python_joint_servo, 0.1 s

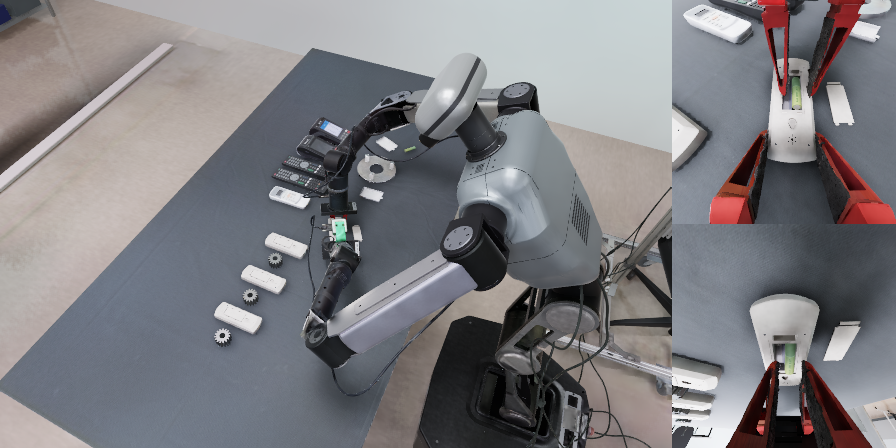R joints 19 162 -84 -13 -73 139, 392 -23 37, -13 24 -96, -87 -49 0, 21. L joints 0 145 -62 69 43 -36, 371 24 15, 36 -64 -68, -87 -49 -1, 49. Camera 25 835 1167, 26 -59 -76, -91 -40 0
right.servo_j([0.324, 2.822, -1.462, -0.232, -1.273, 2.434])
right.gripper.move(0.021)
left.servo_j([-0.001, 2.534, -1.088, 1.200, 0.758, -0.632])
left.gripper.move(0.049)

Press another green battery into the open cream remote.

right.servo_j([0.335, 2.810, -1.426, -0.229, -1.280, 2.451])
right.gripper.move(0.022)
left.servo_j([-0.001, 2.534, -1.091, 1.192, 0.760, -0.630])
left.gripper.move(0.005)
